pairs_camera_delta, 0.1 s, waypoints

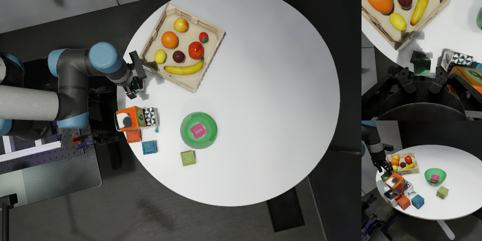R -200 -143 876, 0 8 100, 38 92 -8, 78. Camera 990, 0 -8 -100

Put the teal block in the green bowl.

position x=-1 y=+2 z=+25 rotation rx=+0.0 ry=-0.3 rz=-0.7 grip=+1
